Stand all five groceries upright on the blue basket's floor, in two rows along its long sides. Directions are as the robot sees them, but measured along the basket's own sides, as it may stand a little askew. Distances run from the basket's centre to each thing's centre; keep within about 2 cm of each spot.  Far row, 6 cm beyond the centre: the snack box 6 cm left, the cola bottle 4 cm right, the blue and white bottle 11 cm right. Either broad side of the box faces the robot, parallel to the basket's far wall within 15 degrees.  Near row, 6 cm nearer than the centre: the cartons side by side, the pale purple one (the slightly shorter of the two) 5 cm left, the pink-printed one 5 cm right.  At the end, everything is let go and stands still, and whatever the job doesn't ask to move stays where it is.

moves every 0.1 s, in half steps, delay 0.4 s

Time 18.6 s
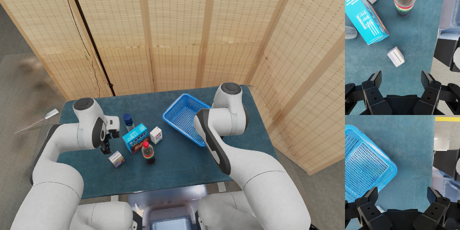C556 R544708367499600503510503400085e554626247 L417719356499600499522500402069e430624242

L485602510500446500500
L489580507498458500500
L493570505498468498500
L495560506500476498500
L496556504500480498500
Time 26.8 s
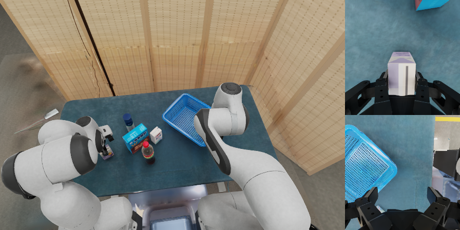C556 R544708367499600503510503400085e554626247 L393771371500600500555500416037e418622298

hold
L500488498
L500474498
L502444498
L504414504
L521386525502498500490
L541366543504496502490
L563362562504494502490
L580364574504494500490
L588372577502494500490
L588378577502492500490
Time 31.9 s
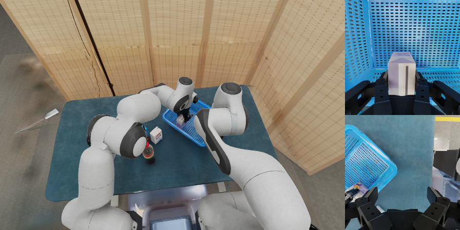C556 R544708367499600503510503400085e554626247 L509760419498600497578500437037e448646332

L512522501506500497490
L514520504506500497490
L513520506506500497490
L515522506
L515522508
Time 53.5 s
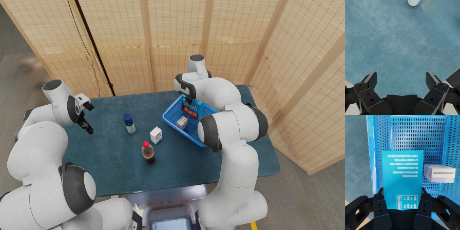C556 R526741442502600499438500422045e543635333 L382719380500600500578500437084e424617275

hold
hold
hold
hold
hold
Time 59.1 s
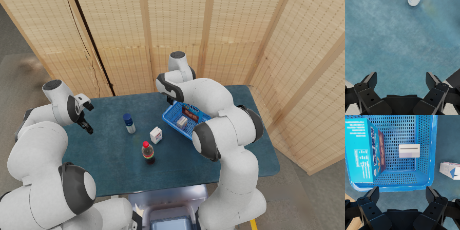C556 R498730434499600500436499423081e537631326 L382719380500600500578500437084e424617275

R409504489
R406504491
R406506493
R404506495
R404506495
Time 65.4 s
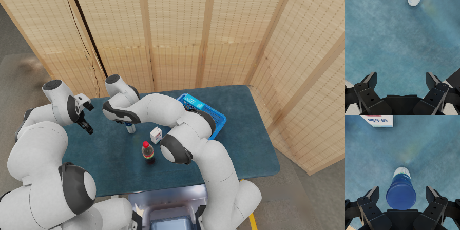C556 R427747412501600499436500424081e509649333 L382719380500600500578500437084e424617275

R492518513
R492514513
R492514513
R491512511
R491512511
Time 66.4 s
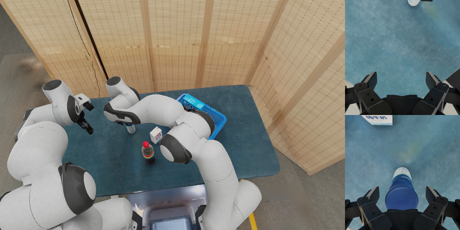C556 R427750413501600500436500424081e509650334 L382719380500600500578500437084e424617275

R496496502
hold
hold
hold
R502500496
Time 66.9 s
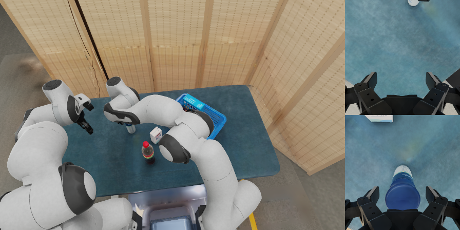C556 R426751414500600500435500424081e508652334 L382719380500600500578500437084e424617275

R502500496
R502500496
hold
hold
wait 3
R500498500498500500460
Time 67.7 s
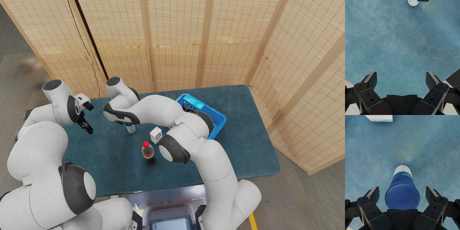C556 R426751414500600500435500424081e508652334 L382719380500600500578500437084e424617275

R500498500500500500460
R500498500500500502460
R498500500500500502460
R500500500500500502460
R500500500500500502460
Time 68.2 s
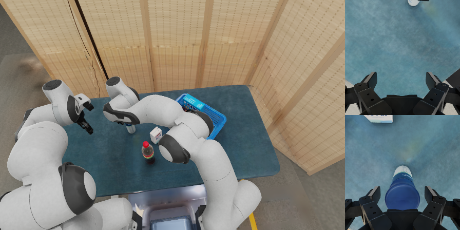C556 R426751414501600500435500424072e508652334 L382719380500600500578500437084e424617275

R500502500500500502460
R500502500500500502460
R500500500500500502460
hold
hold
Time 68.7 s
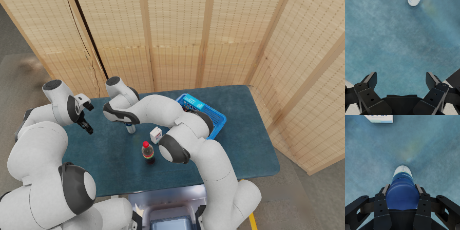C556 R426751414501600500435500424042e508652334 L382719380500600500578500437084e424617275

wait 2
R500488500
R500474500
R502444498
R504414496
R536390484
R570378472
R605382460
R631392449494496497490
R631410445494496497490
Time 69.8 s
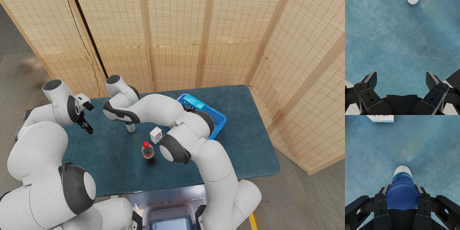C556 R426746415500600501435501424042e510650333 L382719380500600500578500437084e424617275

R623424444494496497490
R611434446496496498490
R607450448496496498490
R606460452
R608468456
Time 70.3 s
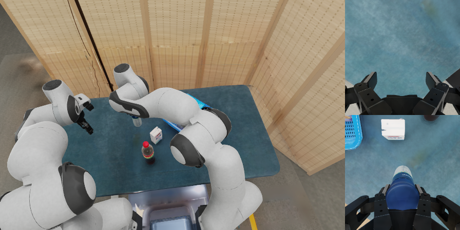C556 R442728414499600501434501425042e520637326 L382719380500600500578500437084e424617275

R609476460
R611482464
R608486468
R606488472
R605488476
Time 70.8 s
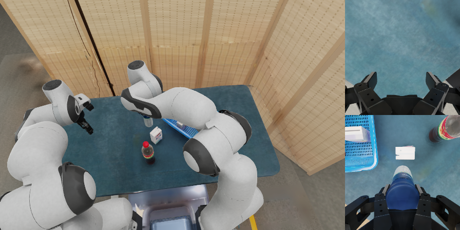C556 R460722409501600500434501425042e529628316 L382719380500600500578500437084e424617275

R603488476
R601488479
R601488481502496504490
R599488483502496504490
R598488485502496504490
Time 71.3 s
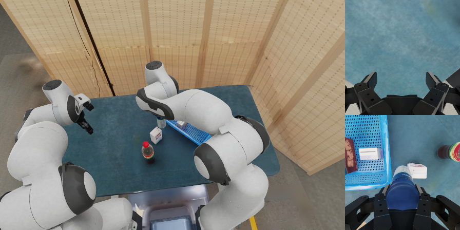C556 R480721407502600499434501425042e537623309 L382719380500600500578500437084e424617275

R598488489
R596488491
R595490493
R595492497
R593494499
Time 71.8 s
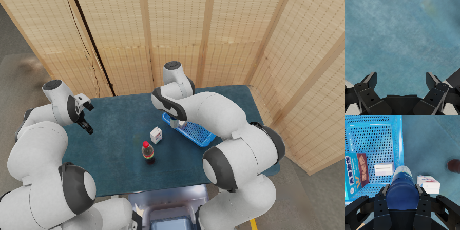C556 R499721407502600499434501425042e543620303 L382719380500600500578500437084e424617275

R593500501
R590506502
R590510504
R590512508
R589512512
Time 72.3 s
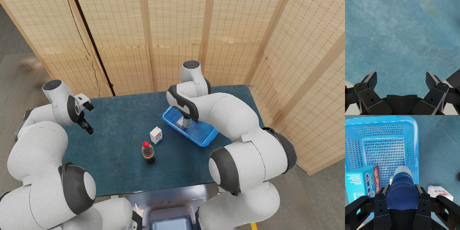C556 R518722408502600499434500425042e547619300 L382719380500600500578500437084e424617275

R587514516
R586518520
R586520524
R585522528
R575536529
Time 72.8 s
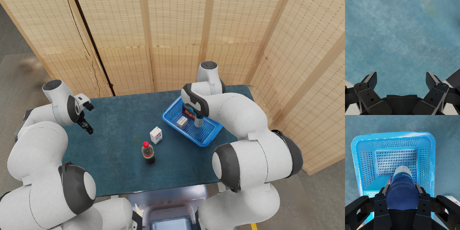C556 R538725411501600500434500425042e550619300 L382719380500600500578500437084e424617275

R567550532
R549550530
R527546525
R512540519
R506538515
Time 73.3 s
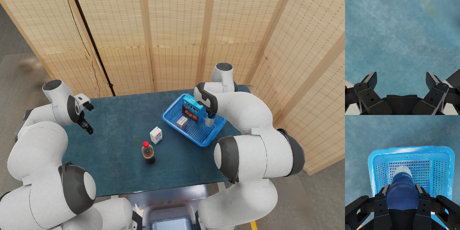C556 R553730414501600500434501425042e551620304 L382719380500600500578500437084e424617275

R509536513
R513536510
R515532506
R514528502
R512522501
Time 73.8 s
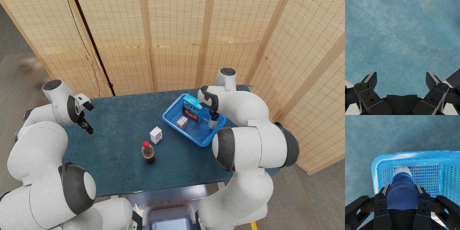C556 R558739416501600499434500425042e551622310 L382719380500600500578500437084e424617275

R508516501
R508514499
R508514497
R506518497
R507516495
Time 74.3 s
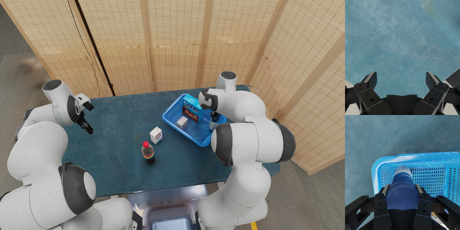C556 R560745417501600500434500425042e551624314 L382719380500600500578500437084e424617275

R507512495
R507508495
R507506495
R507504495
R505504494
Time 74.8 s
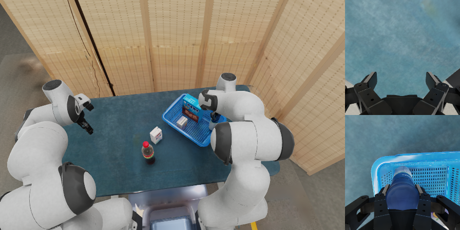C556 R561748417501600500434501425042e551624316 L382719380500600500578500437084e424617275

R505504494
R505504494
R505504494
R505504494
R502502496
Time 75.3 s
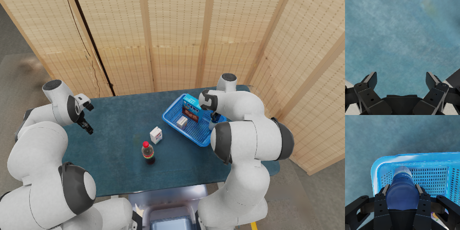C556 R561748417500600500435500424042e551624316 L382719380500600500578500437084e424617275

hold
hold
hold
R500502500498500500536
R500502500498500500536
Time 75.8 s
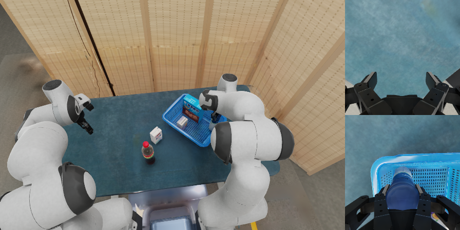C556 R561749417500600500435500424042e551624316 L382719380500600500578500437084e424617275

R500502500498500500536
R498498502500500500527
R494484503500498500518
R491472505500498500509
R491444505
R491416505
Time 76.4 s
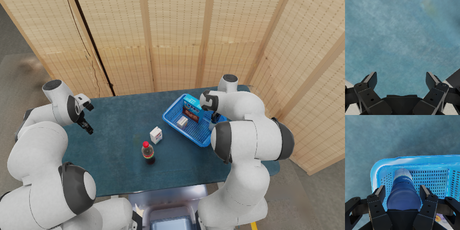C556 R562749416500600499435499424069e551624316 L382719380500600500578500437084e424617275

R484384502502494498500
R476362499502490498500
R447396490502478498493
R421436485502468498493
R404480479500460498495
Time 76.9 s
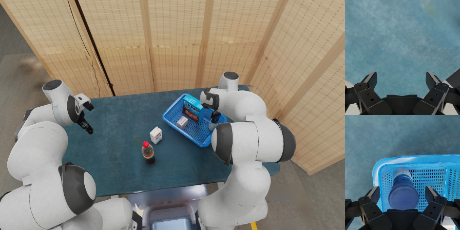C556 R562744417500600499436499424078e551623314 L382719380500600500578500437084e424617275

R396508474498456498500
R399520472498454498500
R402518473500454498500
R406514477502454498500
R406512479504454498500
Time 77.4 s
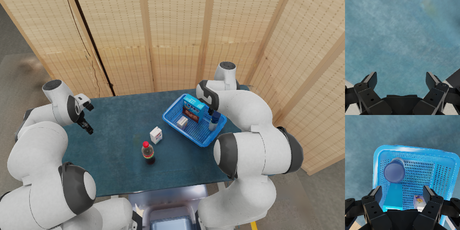C556 R552730416499600500449500414071e551620305 L382719380500600500578500437084e424617275

R406512481506454499500
R405514483506454499500
R405514483506454499500
R405514483506454499500
R403516485506454499500
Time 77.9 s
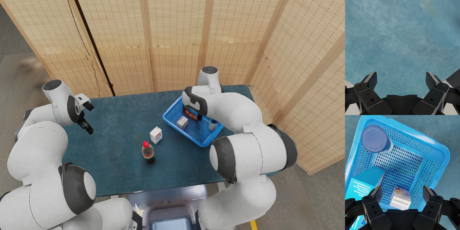C556 R533734411500600497476497403071e548620305 L382719380500600500578500437084e424617275

R403518485506454499500
R403520487506454501500
R403522489506454501500
R403522489504454500500
R403522489504454500500
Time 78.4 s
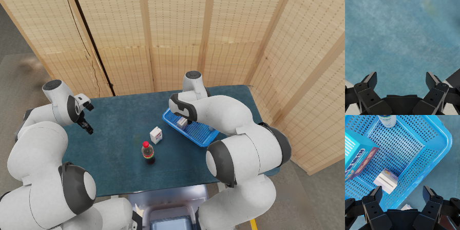C556 R516736406500600497505497400071e545620305 L382719380500600500578500437084e424617275

R398520492504454500500
R396518496504454500500
R396518498506454501500
R395518500506454501500
R397518500504454500500
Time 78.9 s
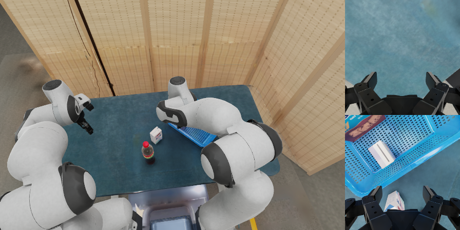C556 R499740401500600498533498406071e541621306 L382719380500600500578500437084e424617275

R403518501504458500500
R419514505504466500500
R435520509504474500500
R446522512504480500500
R454524513504484500500
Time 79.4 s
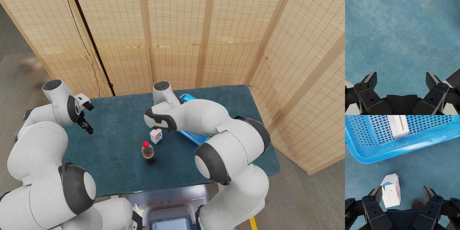C556 R480744397500600498561498421071e536623310 L382719380500600500578500437084e424617275

R458522511504486500500
R462518512506488501500
R468510512506492501500
R473510511506494501500
R475512511504496502500
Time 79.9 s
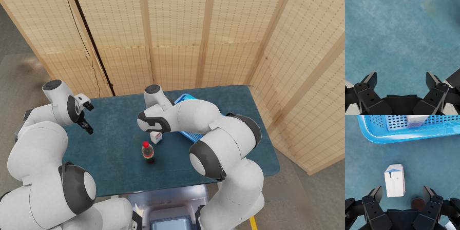C556 R473747396501600498570498429071e533625313 L382719380500600500578500437084e424617275

R477516511504496502500
R477518511
R479514512
R479508512
R479502512
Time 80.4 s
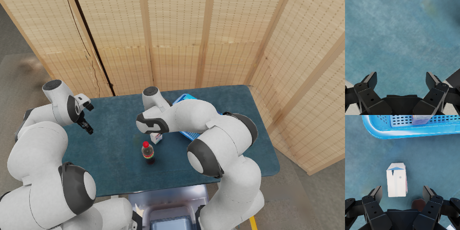C556 R471750396501600498573498432071e531627315 L382719380500600500578500437084e424617275

R479498512
R479498512
R483498508
R487500505
R494502503
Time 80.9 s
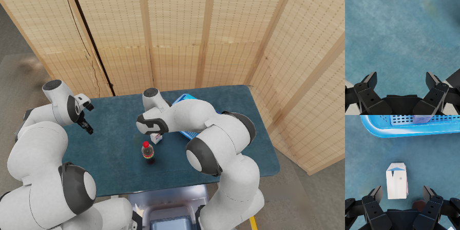C556 R471752396501600498573498432071e531627317 L382719380500600500578500437084e424617275

hold
hold
hold
hold
hold
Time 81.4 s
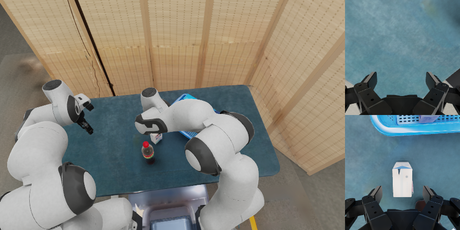C556 R468752397500600500574500433071e530628317 L382719380500600500578500437084e424617275

R502514500
R502530502500500500500
R502554502
R504574500
R504574498
R506568499
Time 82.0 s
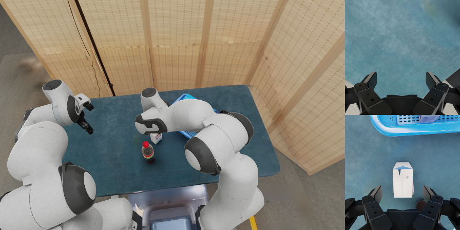C556 R468753398500600500574500433071e530628318 L382719380500600500578500437084e424617275

R508546499
R508526499
R506510501
R506500501
R506498501
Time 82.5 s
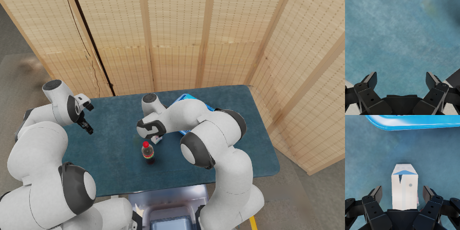C556 R468764398500600499574500433071e527632323 L382719380500600500578500437084e424617275

R506498499
R506498499502500498460
R506498499502500498460
R504498496502500498460
R502498496500500500460
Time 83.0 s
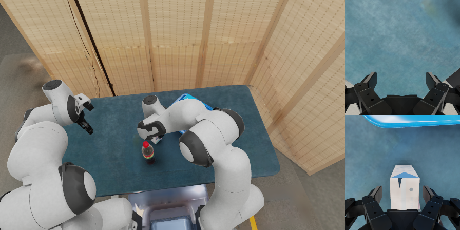C556 R468767398500600499574500433071e526633325 L382719380500600500578500437084e424617275

R503498494500500500460
R502498496500500500462
R502498496500500500462
R502498496500500500463
R502498496
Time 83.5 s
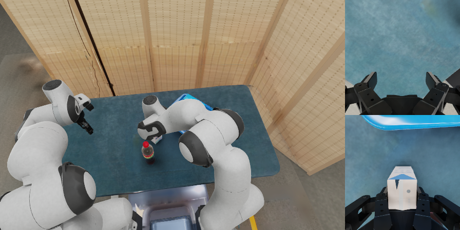C556 R468767398500600500574500433038e526633325 L382719380500600500578500437084e424617275

R502498496
R502498496
R502498496
R502484496
R500470498
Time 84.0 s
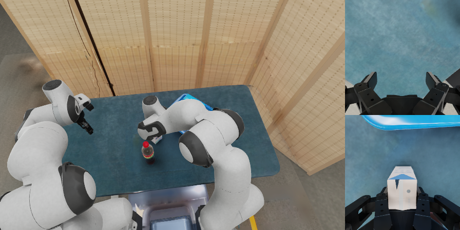C556 R468767398500600500574500433038e526633325 L382719380500600500578500437084e424617275

R502440500
R504412502
R526384503
R548368505
R572362508498498502490
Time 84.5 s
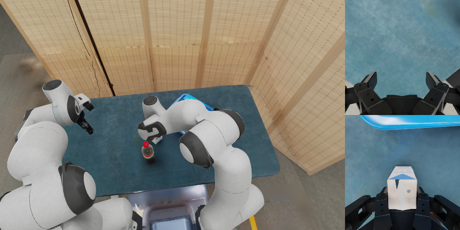C556 R469765398500600501574500433038e528631322 L382719380500600500578500437084e424617275

R590366508496494504490
R598392507496494504490
R596418505496494504490
R586442502496494504490
R584466502496494504490
